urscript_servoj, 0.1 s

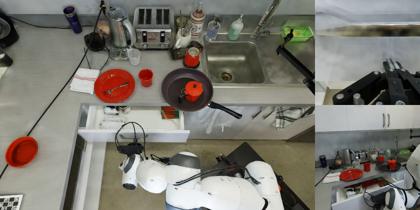R joints 53 60 -19 -101 -81 137 -25, 600 233 24, 69 -51 -51, -60 -80 -1, 1. Camera 205 344 1286, 37 -27 -89, -59 -81 0
servoj([0.9296, 1.0389, -0.3373, -1.7588, -1.4171, 2.3877, -0.4292])
rq_move(252)

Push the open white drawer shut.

servoj([0.8141, 1.1500, -0.4041, -1.5907, -1.4585, 2.4358, -0.4864])
rq_move(251)
